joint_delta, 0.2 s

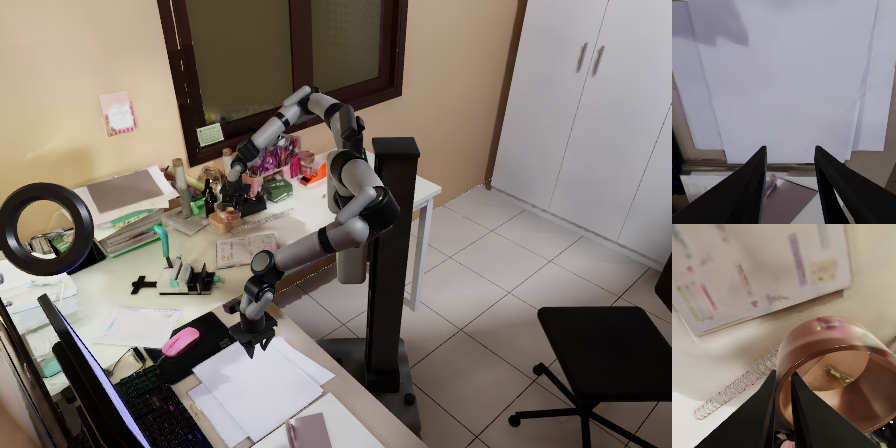R joints -78 64 -84 -114 13 45 -57, 427 -238 127, 0 -1 -100, 99 -14 0, 11. L joints -74 101 -86 -115 21 36 -53, 294 447 140, 0 0 -100, -77 -64 0, 35. Torso joints 548. Base. Camera 124 1309 1111, -3 -82 -56, -100 4 0

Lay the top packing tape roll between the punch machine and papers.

R508466510524491500487494 L500500500500500500500501 B500500501
